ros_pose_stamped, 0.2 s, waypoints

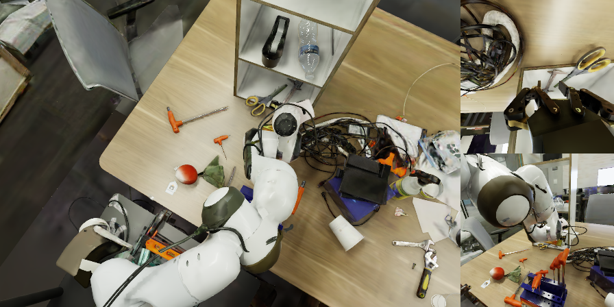R 807 -31 79, 51 11 -85, -11 99 6, 46. Camera 251 -115 1345, 22 13 -97, 54 -84 1
pose: {position: {x: 0.8068, y: -0.0306, z: 0.0794}, orientation: {x: -0.047, y: 0.961, z: 0.045, w: 0.267}}
gripper: {position: 0.0458}

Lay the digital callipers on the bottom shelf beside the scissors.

pose: {position: {x: 0.7772, y: -0.0811, z: 0.1224}, orientation: {x: -0.083, y: 0.959, z: 0.036, w: 0.269}}
gripper: {position: 0.0461}
